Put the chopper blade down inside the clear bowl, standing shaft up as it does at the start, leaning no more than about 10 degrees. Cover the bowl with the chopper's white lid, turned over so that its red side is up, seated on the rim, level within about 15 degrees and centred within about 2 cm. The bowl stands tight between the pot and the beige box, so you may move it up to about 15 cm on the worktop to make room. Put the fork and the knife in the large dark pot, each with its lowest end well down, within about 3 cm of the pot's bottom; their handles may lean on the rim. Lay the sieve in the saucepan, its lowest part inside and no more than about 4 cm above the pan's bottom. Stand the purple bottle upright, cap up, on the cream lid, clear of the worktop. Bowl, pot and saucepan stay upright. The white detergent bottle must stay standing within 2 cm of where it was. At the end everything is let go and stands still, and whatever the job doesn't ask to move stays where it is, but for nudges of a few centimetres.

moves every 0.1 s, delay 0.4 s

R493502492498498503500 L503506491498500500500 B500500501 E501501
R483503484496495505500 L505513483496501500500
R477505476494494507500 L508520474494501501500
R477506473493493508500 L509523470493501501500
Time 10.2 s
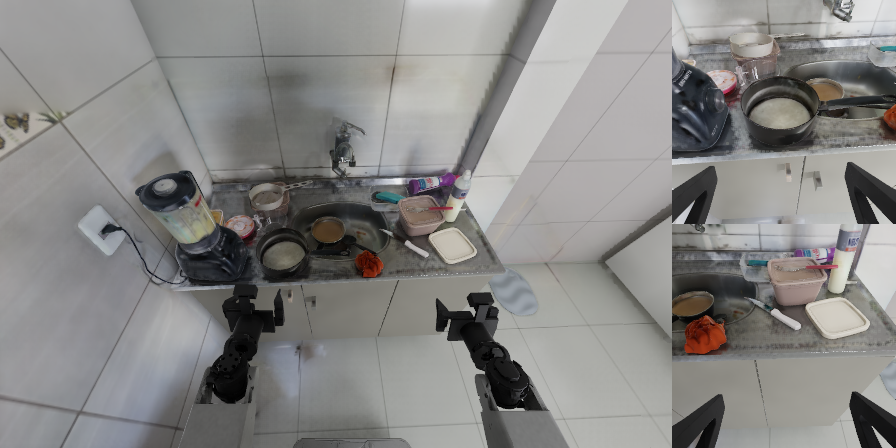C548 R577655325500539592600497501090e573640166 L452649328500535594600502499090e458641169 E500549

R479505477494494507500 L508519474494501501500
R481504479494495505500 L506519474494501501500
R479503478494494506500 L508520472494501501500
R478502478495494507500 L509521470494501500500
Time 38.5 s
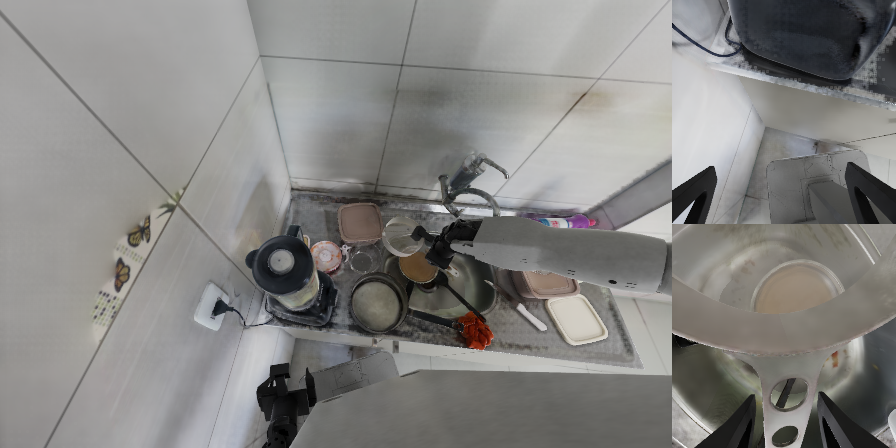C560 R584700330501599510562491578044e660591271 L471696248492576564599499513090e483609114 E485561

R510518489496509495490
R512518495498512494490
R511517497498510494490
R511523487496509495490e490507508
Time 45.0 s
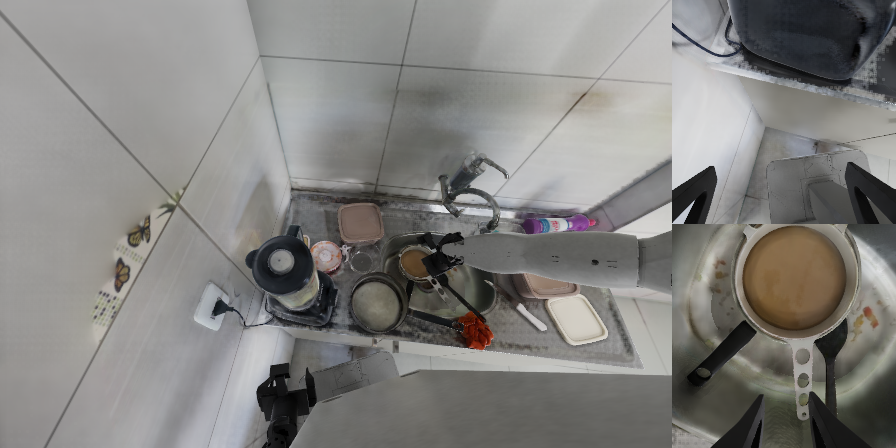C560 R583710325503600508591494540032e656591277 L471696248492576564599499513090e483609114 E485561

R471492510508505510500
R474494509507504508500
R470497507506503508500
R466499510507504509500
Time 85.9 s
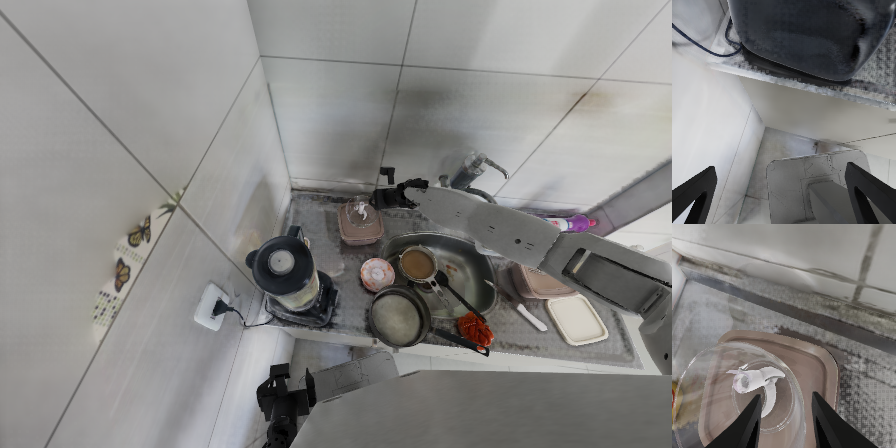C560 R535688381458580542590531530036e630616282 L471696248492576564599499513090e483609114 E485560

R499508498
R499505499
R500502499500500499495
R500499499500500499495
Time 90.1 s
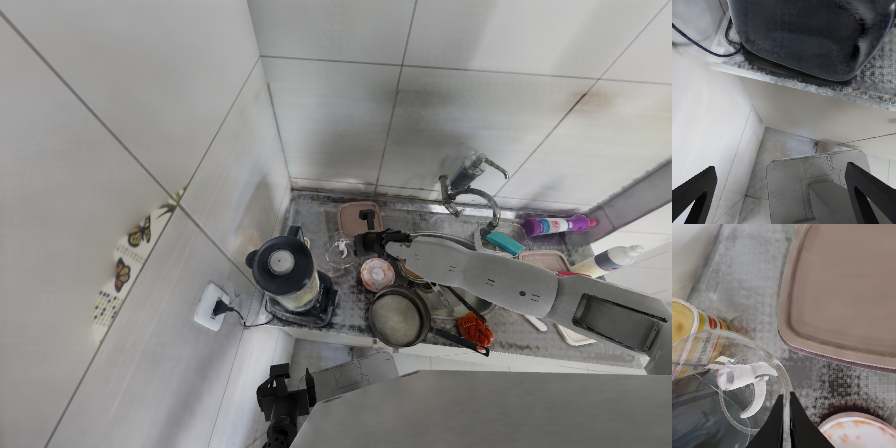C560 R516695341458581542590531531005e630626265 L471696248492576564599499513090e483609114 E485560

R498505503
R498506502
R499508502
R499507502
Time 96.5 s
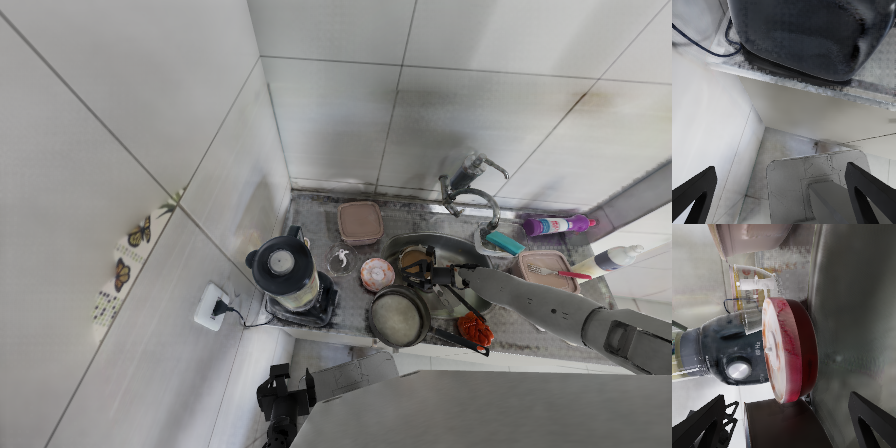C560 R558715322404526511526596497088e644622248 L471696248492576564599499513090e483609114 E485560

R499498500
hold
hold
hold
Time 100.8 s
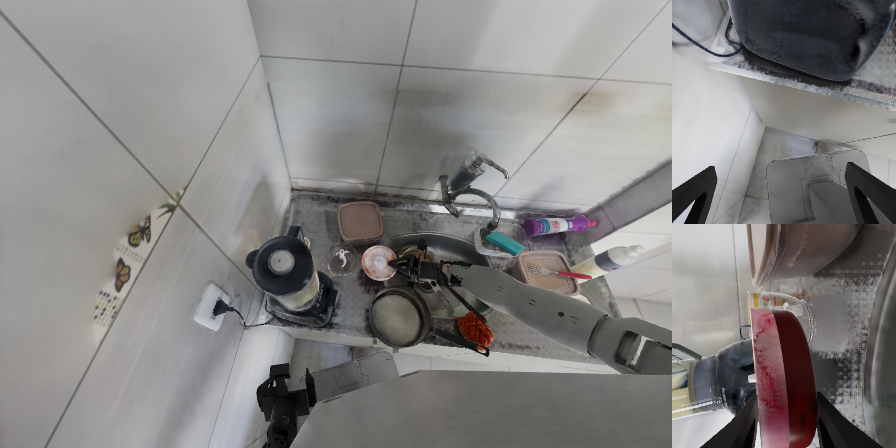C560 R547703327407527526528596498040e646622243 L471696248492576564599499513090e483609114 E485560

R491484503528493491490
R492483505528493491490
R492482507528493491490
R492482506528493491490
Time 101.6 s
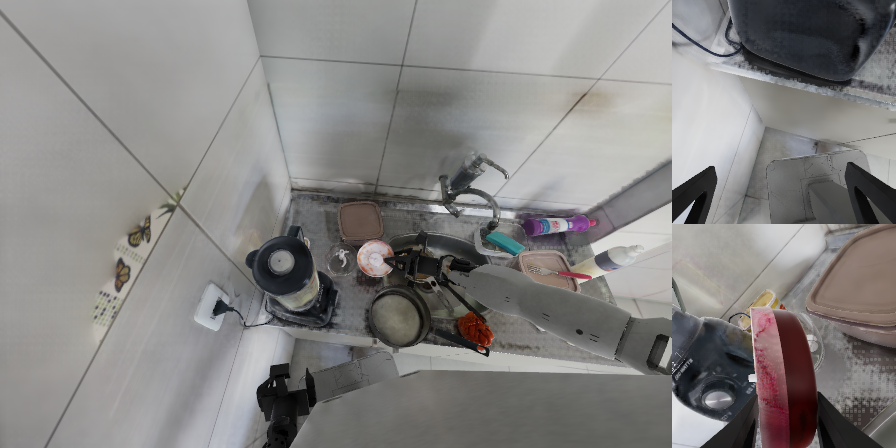C560 R541690329410529534544556570040e652616243 L471696248492576564599499513090e483609114 E485560

R486488502528493493490
R485488504528492494490
R484489505528492495490
R482491505528491495490
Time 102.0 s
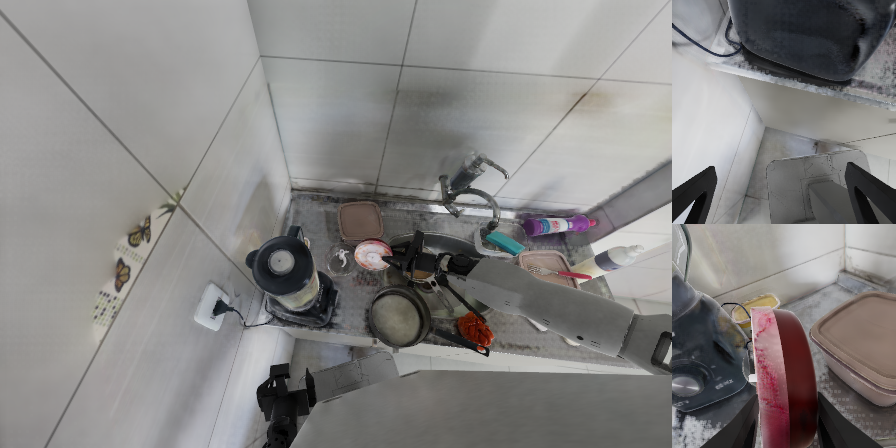C560 R539686330411528535541522588040e653615244 L471696248492576564599499513090e483609114 E485560

R481492506528491496490
R480493506528491496490
R480494506528491497490
R479494505528490497490e480515503
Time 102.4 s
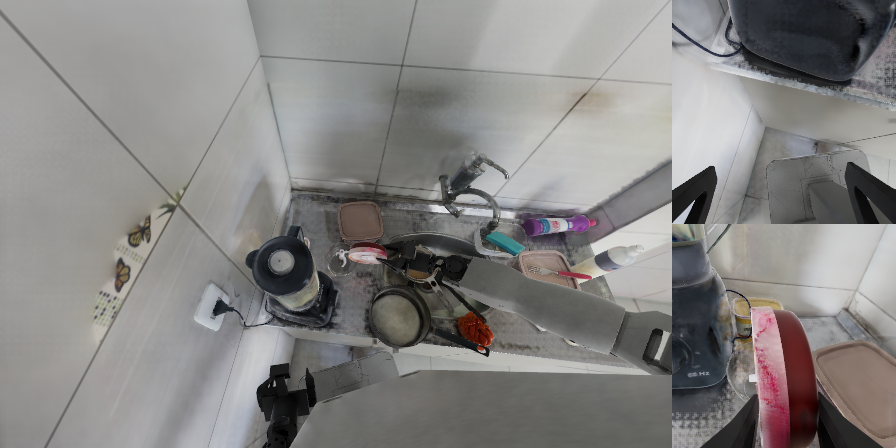C560 R533684330409523533529480594040e651617246 L471696248492576564599499513090e483609114 E485560

R479495505528490497490e480515503
R479495506528491497490
R478495505528490496490
R479494505528490496490
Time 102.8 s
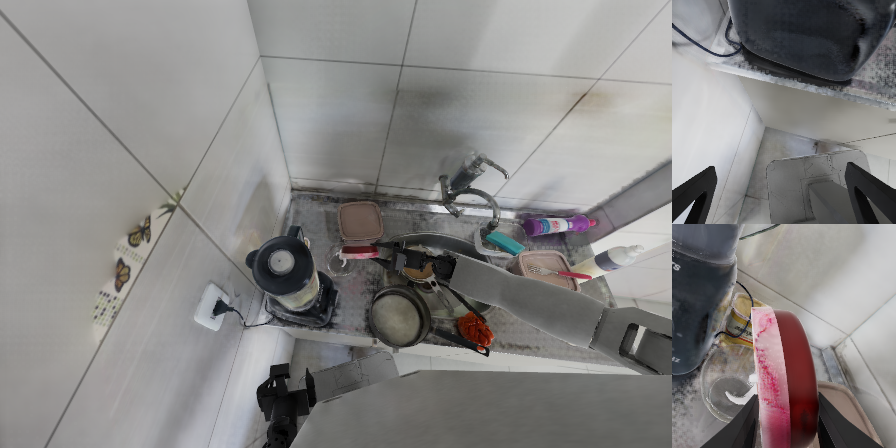C560 R527683331406518528513442580040e645621248 L471696248492576564599499513090e483609114 E485560

R479493506528490497490
R480493506527490497490
R480494506526491497490
R484496506521493498490
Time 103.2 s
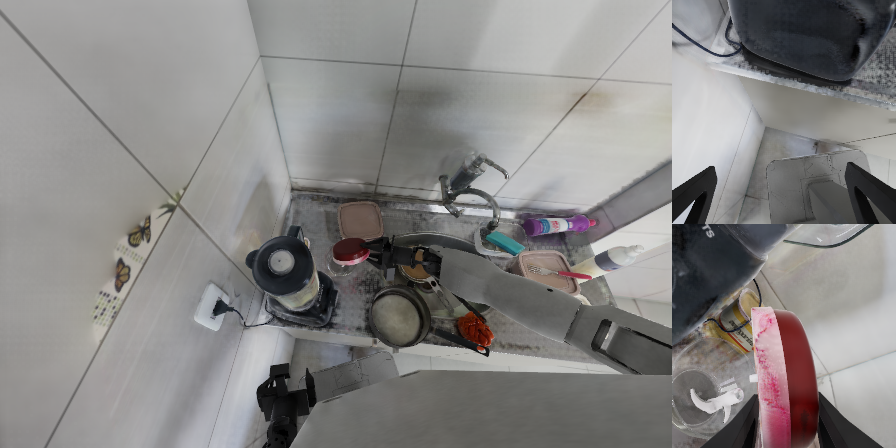C560 R518684332403515519495412546040e638627251 L471696248492576564599499513090e483609114 E485560

R487500506516495498490e492498516
R493509505509497500490e491500512
R497515505505499500490
R499509506
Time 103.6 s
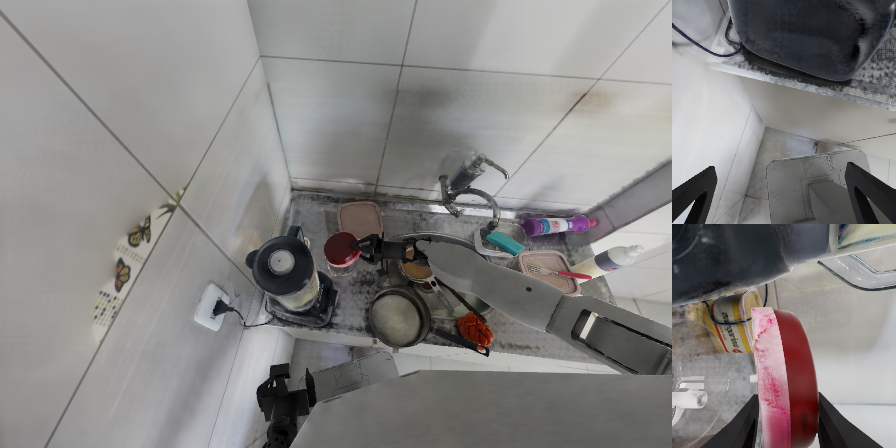C560 R512683333402515511487402514040e633629255 L471696248492576564599499513090e483609114 E485560

R498501502
R497494501
R498494501
R498494502
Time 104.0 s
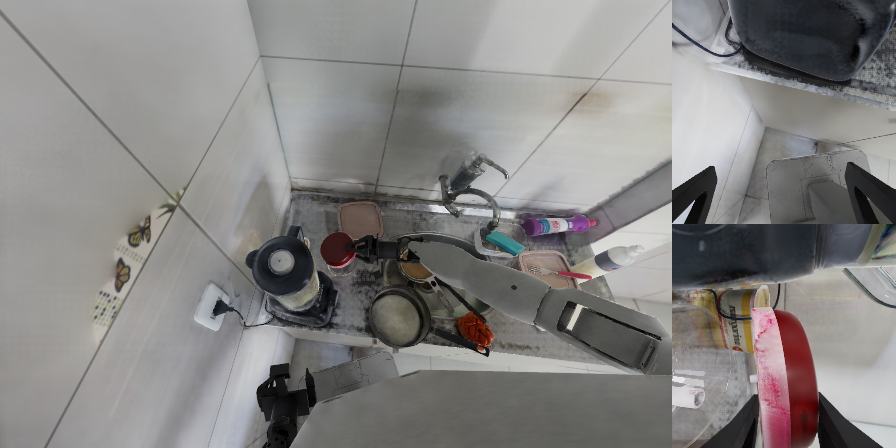C560 R510689334402516509484401502040e629630259 L471696248492576564599499513090e483609114 E485560

R498494502
R499495502
R499496501
R499497501
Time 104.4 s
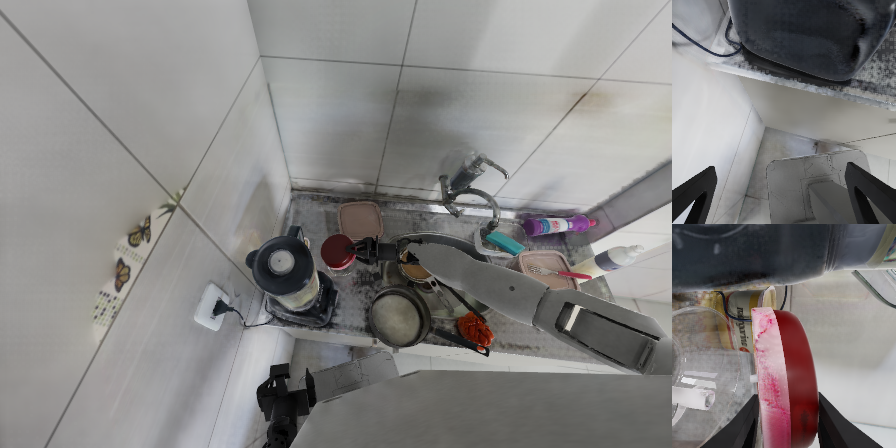C560 R510690333402516509484401502040e629630258 L471696248492576564599499513090e483609114 E485560

R500499500
hold
hold
hold
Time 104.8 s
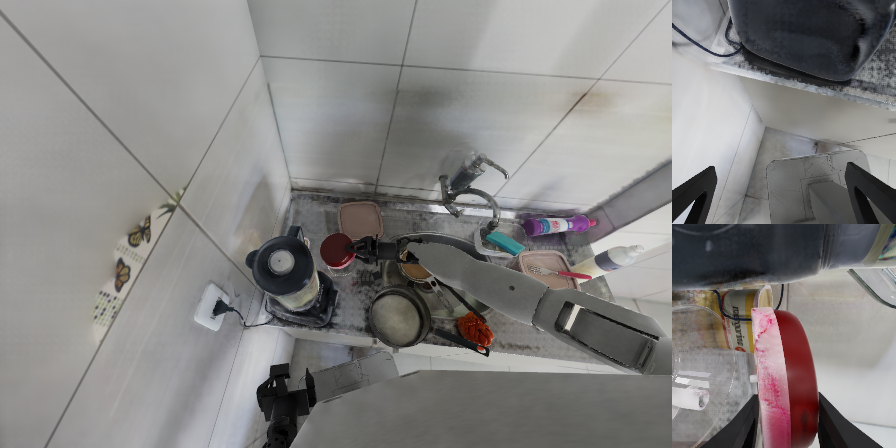C560 R509689334402515509485401501040e629630259 L471696248492576564599499513090e483609114 E485560

R500505499
R500511499500500501490
R500515498
R500517498500500501490
R500511497500500500519
R499503499500500500519
R499500499500499499514
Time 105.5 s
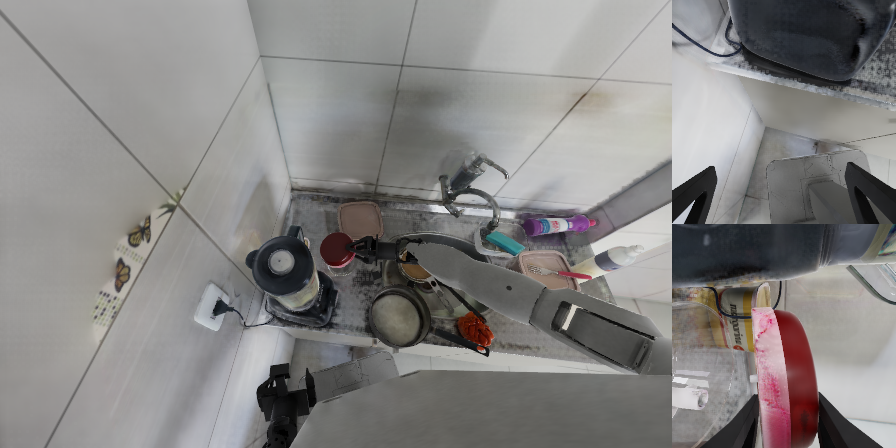C560 R510690335401513510487401502040e627631259 L471696248492576564599499513090e483609114 E485560

hold
hold
hold
hold
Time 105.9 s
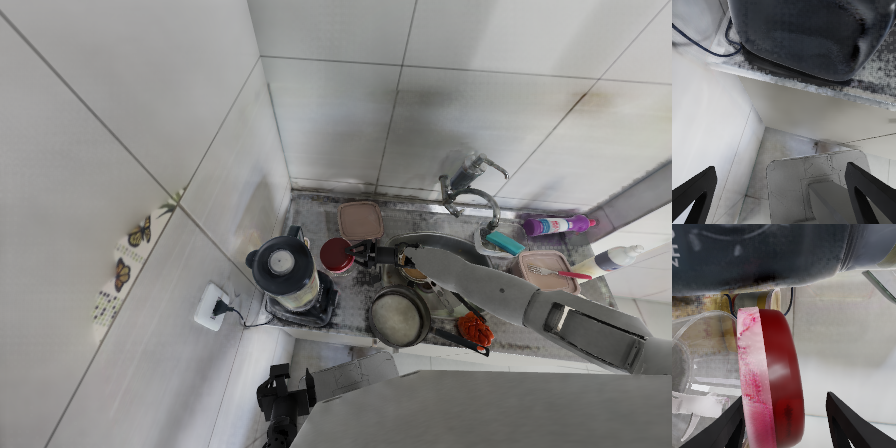C560 R509695333401512509488401502057e625632259 L471696248492576564599499513090e483609114 E485560

R509501498
R516501498
R521501498
R524503497
R523502496499501499500
R522501496
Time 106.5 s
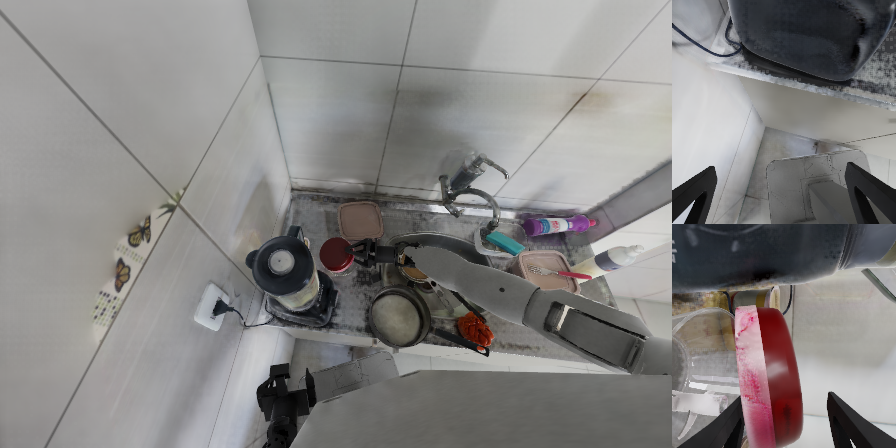C560 R510694334401512509488401502058e626632259 L471696248492576564599499513090e483609114 E485560

R527495495495504496500
R533490495492508493500
R536489490489511494500
R537494486487513496500
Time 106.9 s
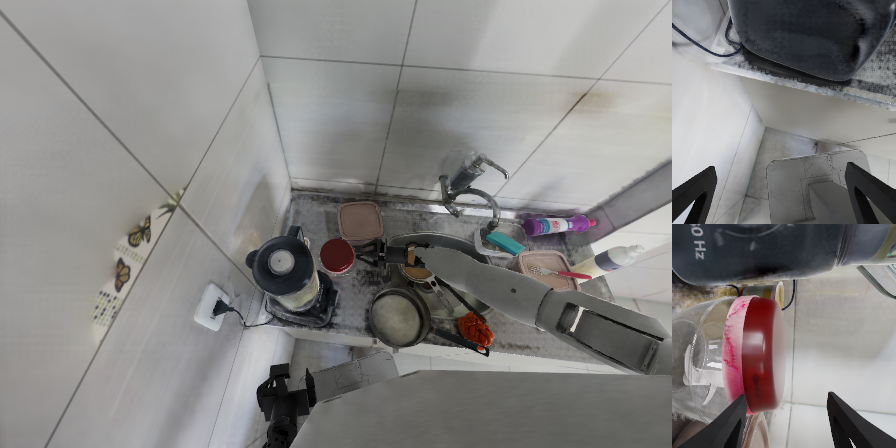C560 R518695333401513510487401502058e632629257 L471696248492576564599499513090e483609114 E485560

R533497481485513498500e533476479
R530500479485513499500e530476480
R527498480486513500500
R527498482485513500500
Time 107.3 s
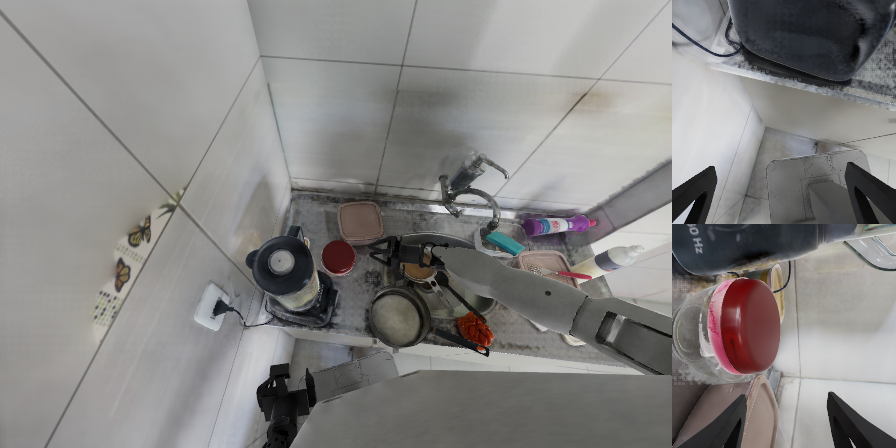C560 R530689334404520521483403515058e643622252 L471696248492576564599499513090e483609114 E485560

R526497482485513500500
R528498483486513500500
R527498482486513500500
R527499481485514500500
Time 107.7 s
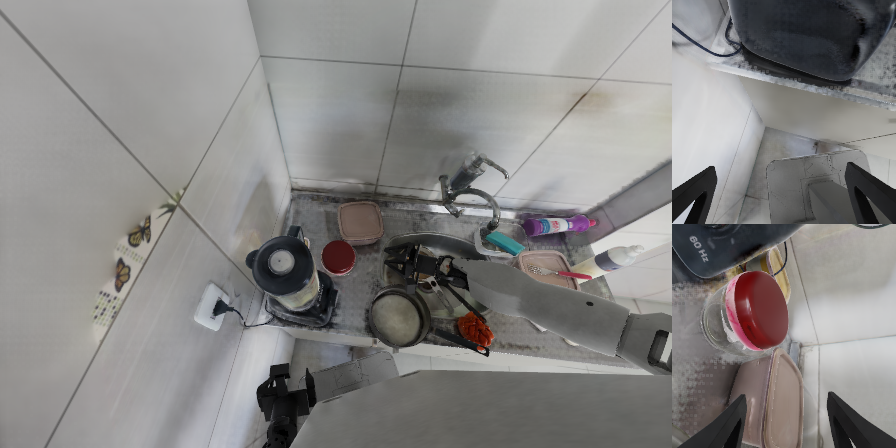C560 R541688328410525535489408538058e654614244 L471696248492576564599499513090e483609114 E485560

R526498481485513500500
R525498482487512500500
R517500487492507499500
R514500489493506499500
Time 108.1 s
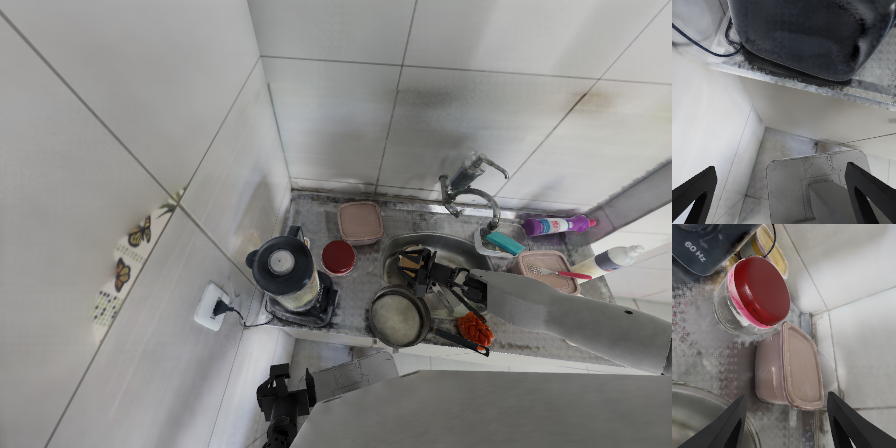C560 R552686323419533548502419559058e662604238 L471696248492576564599499513090e483609114 E485560

R512498492493507500500
R510497491493506501500
R511500491494504500500
R508500494496503500500
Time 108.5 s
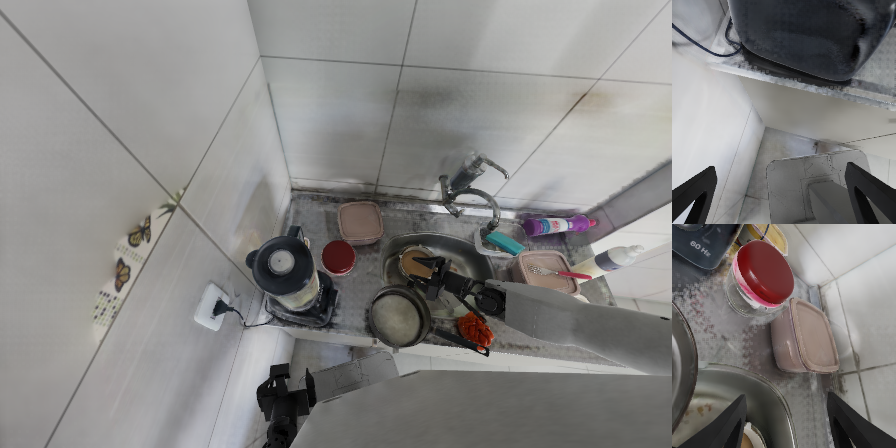C560 R560686319425540553509427568058e668597236 L471696248492576564599499513090e483609114 E485560

R507499495497503499500
R506498495496504500500
R507498494496504500500
R508499494496504500500
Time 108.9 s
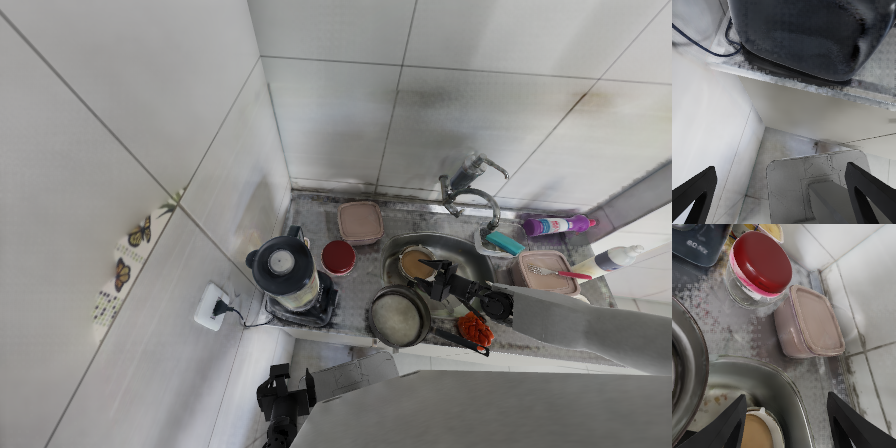C560 R563685316429543555516433573058e670593235 L471696248492576564599499513090e483609114 E485560

R505500496497502500500
R503500497
hold
hold
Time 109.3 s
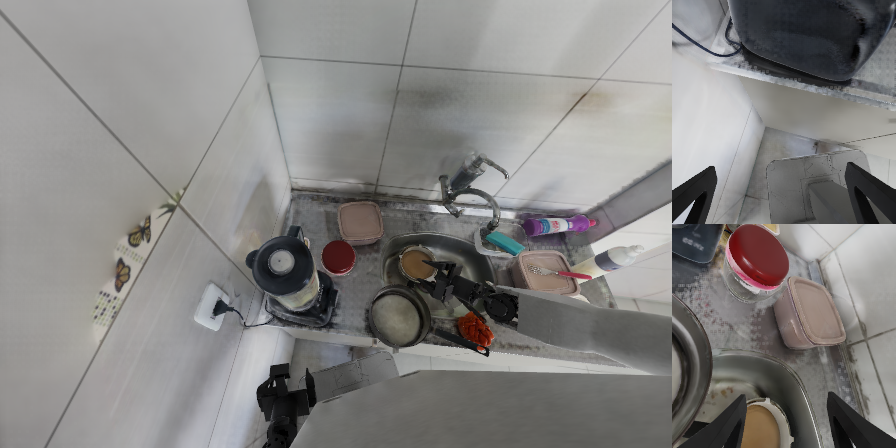C560 R566684315432546557520437575058e671591235 L471696248492576564599499513090e483609114 E485560

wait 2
R497503502501497503492
R494506505503494507492
R492511512506491510486
R489512512506490512491
R492509510503494508496
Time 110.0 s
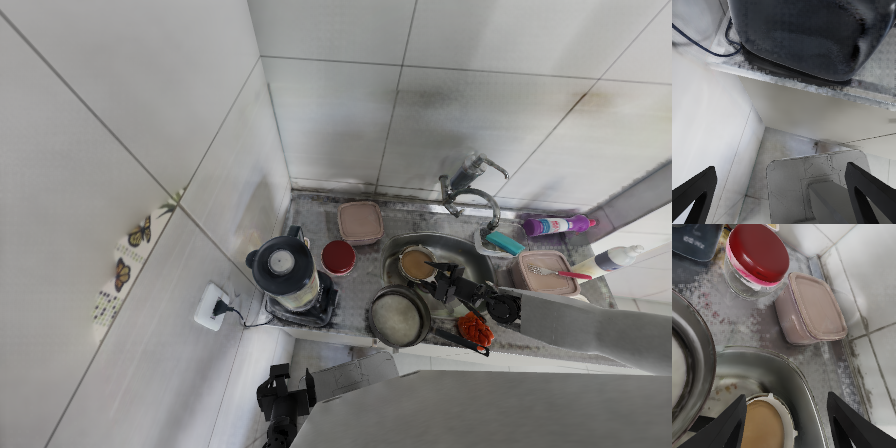C560 R566684315431545556521438576055e671591235 L471696248492576564599499513090e483609114 E485560

R493505510503495507500
R492504507504494507500
R495507510504494506500
R493506506503495506500
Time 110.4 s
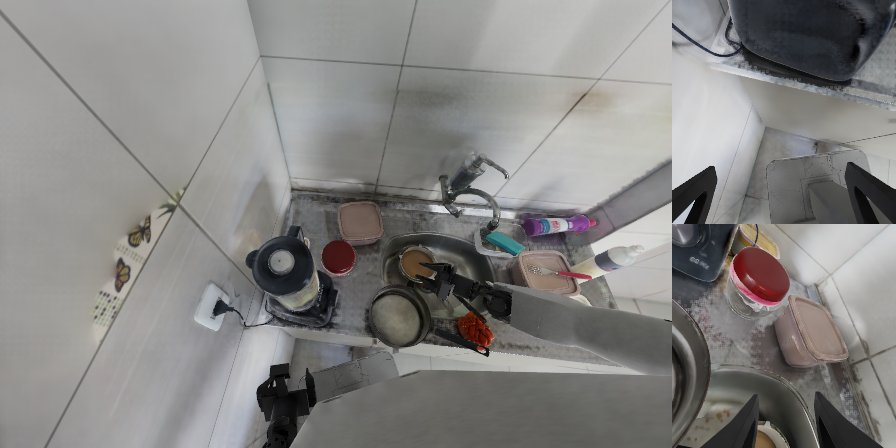C560 R564688318420533551521436574040e667598234 L471696248492576564599499513090e483609114 E485560

R495503504502497503500
R496502504502498503500
R495503503502496504500
R496504506502496504500
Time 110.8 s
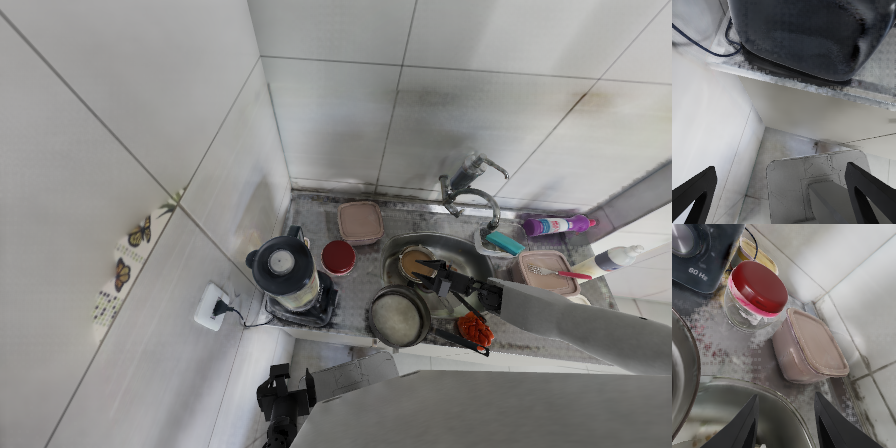C560 R562690320414523545521435573040e662605235 L471696248492576564599499513090e483609114 E485560

R495503506502497504500
R496501503501498503500
R497500501
hold
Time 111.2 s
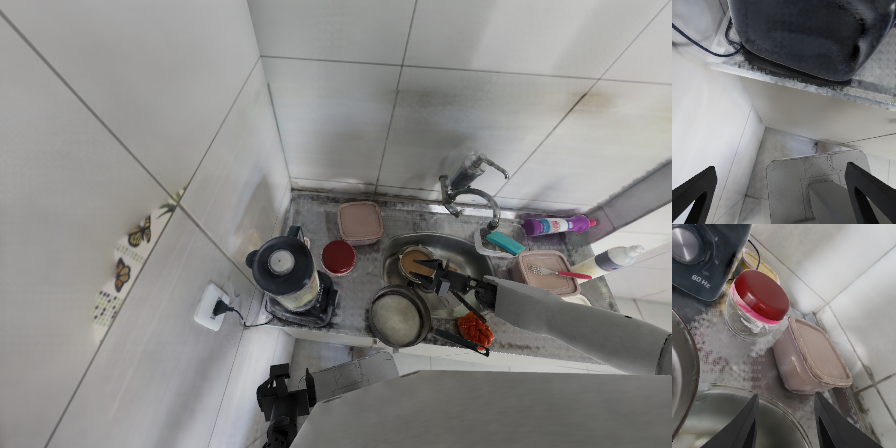C560 R561692322411517542521434572040e659609235 L471696248492576564599499513090e483609114 E485560

hold
hold
R500499498496501498505
R500500497492503496505
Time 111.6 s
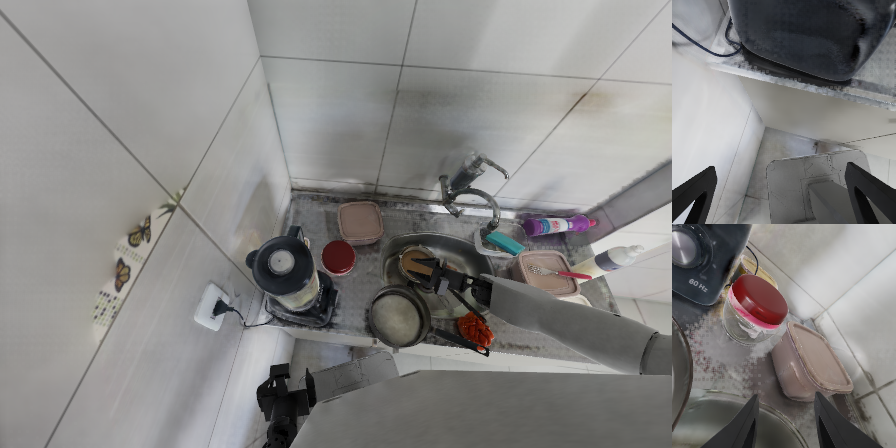C560 R560693323409514540522434572040e657612236 L471696248492576564599499513090e483609114 E485560

R499499494487505495500
R501500493484506494500
R501499492483506493500
R500500491482506493500
R500499491482506493500
R500499492483506493500
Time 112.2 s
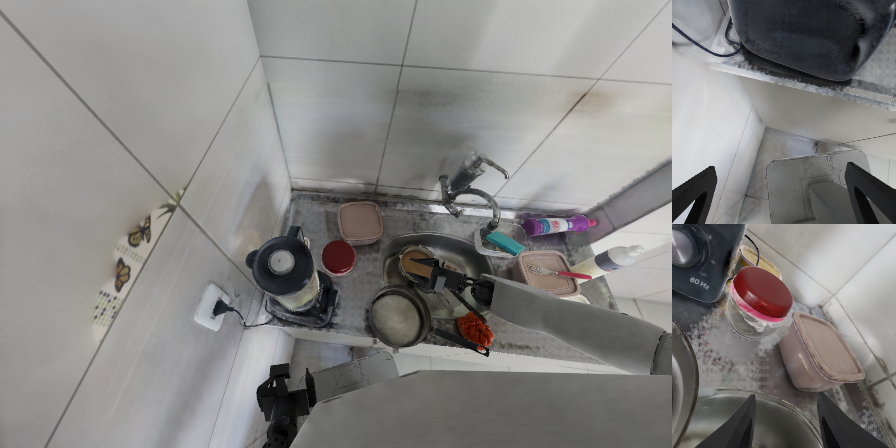C560 R559693322413524542523443579044e659609237 L471696248492576564599499513090e483609114 E485560

R500499491483506493500
R500500491483506493500
R499500490483506493500
R498501491483507494500
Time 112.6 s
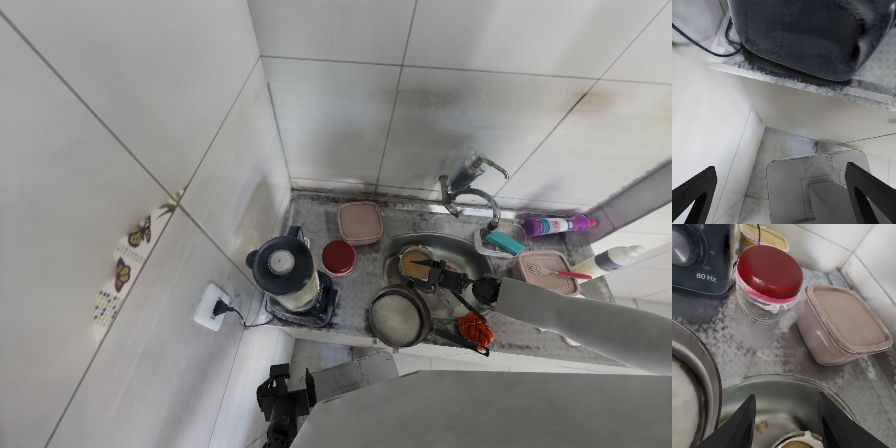C560 R559694320420543542526463589044e664603238 L471696248492576564599499513090e483609114 E485560

R498501491483507494500
R498503491483506494500
R497500496490503497500
R498499498492503497500
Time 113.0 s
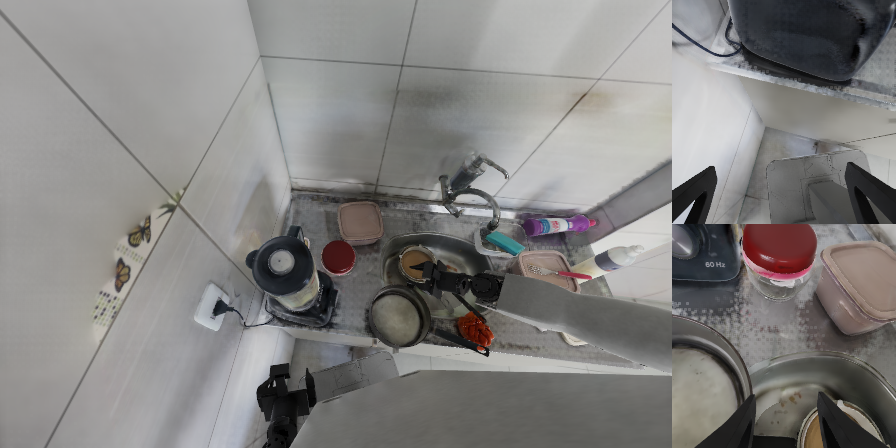C560 R559696315429561535532483593044e666599239 L471696248492576564599499513090e483609114 E485560

R499500495490504496500
R497501493489504496500e495507497
R496499497494502498500e496506496
R496501495493503498500
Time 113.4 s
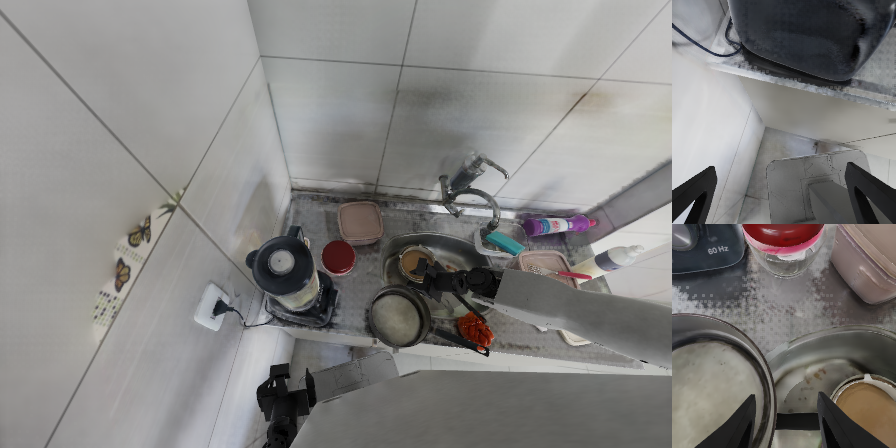C560 R559698312437572527538499592044e665599240 L471696248492576564599499513090e483609114 E485560

R498503490489504497500
R498501494492503498500
R496498499
R497498500
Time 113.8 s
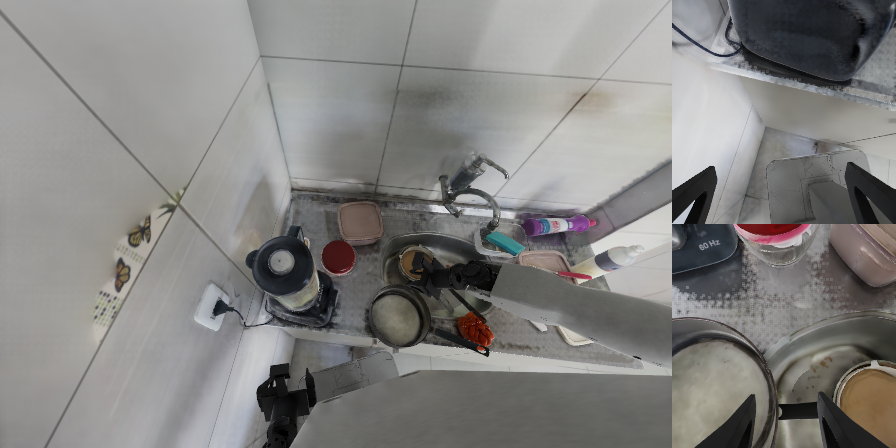C560 R559698312442579521544508590044e664602240 L471696248492576564599499513090e483609114 E485560

R499498499
R499498500
R499498500
R499498500
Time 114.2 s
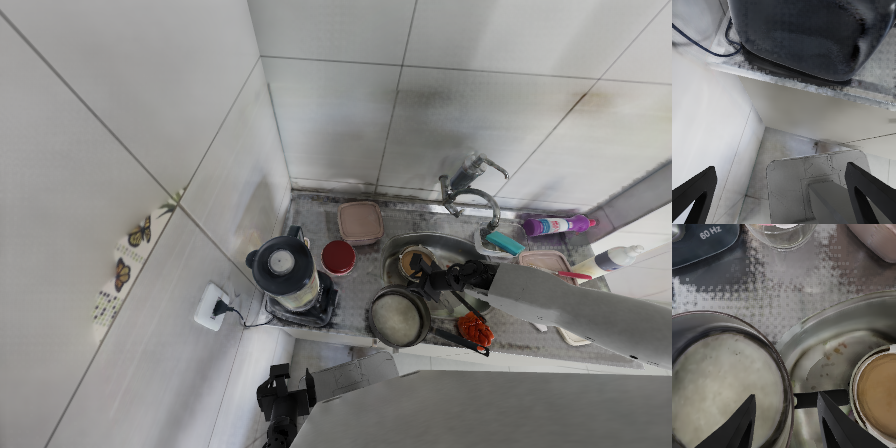C560 R559699309444581517546513588044e663603240 L471696248492576564599499513090e483609114 E485560

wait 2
R499507499
R500515498
R500520498
R501520498
R500518500
R500516502
R500509503501500500460
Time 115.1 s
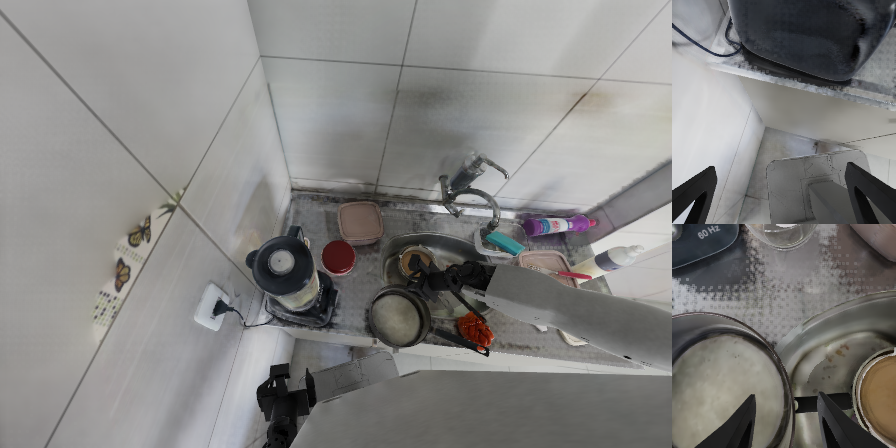C560 R558702309444581517546514588044e662605240 L471696248492576564599499513090e483609114 E485560

R500503501501500500460
R501500500500499500471
R501499500500499500492
R501499500500500500495
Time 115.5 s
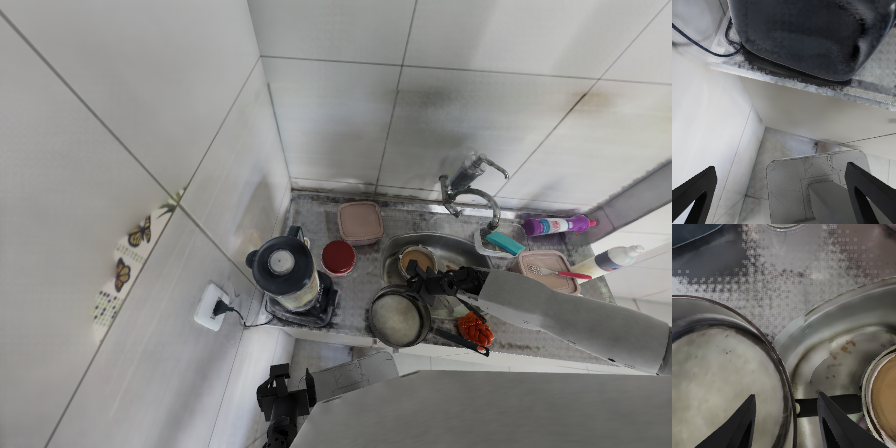C560 R558710309444581516546514587037e659609239 L471696248492576564599499513090e483609114 E485560

R501500499500500499495
R501500500500500499495
hold
hold
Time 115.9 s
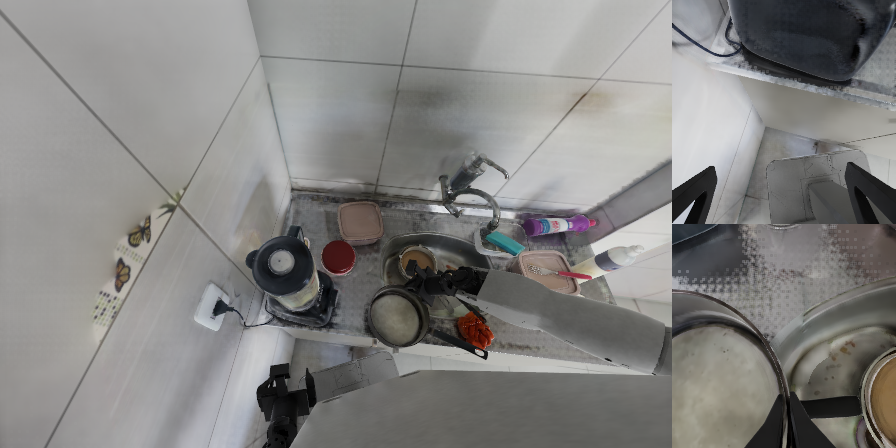C560 R558710309444581517546514588006e659609239 L471696248492576564599499513090e483609114 E485560

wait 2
R493499504500498500495
R485499508
R479497513500497501495
R477497513500497501495
R478497513500496501495
R479497514501497501495
R486497510
